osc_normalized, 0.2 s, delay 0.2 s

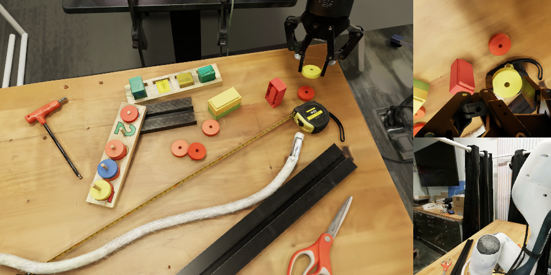R 455 303 95, 34 -1 -94, 33 94 11, 35. Camera 869 92 601, -46 0 -89, 0 100 0

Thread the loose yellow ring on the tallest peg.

[0.057, -0.094, 0.037, 0.006, 0.013, 0.000, 1.00]
